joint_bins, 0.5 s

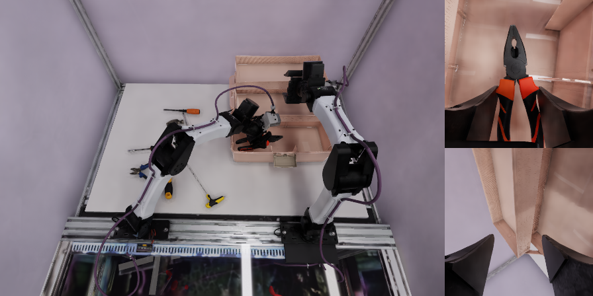R joints 5 99 88 -26 4 92, 505 -232 263, 81 1 -59, -59 -1 -81, 66. L joints -44 133 105 -17 29 22, 367 -156 78, 11 -77 -62, -99 -16 2, 55. Camera -205 -8 944, 52 2 -85, 3 -100 -1

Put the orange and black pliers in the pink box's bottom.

128 128 128 128 128 128 182 128 143 121 144 128 129 38
